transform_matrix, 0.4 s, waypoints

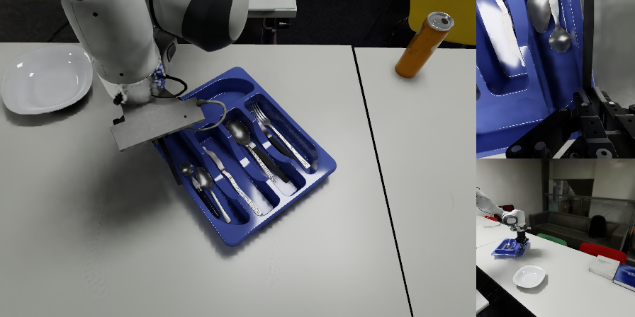R 622 -45 86, -3 -3 -100, 43 -90 2, 10. Camera 937 108 610, -45 1 -89, 1 100 1
matrix: 0.902 0.432 -0.025 0.622 0.431 -0.902 -0.034 -0.045 -0.037 0.020 -0.999 0.086; gripper: 0.010

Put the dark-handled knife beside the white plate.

matrix: 0.930 0.368 -0.002 0.588 0.368 -0.930 0.003 -0.112 -0.001 -0.004 -1.000 0.092; gripper: 0.000
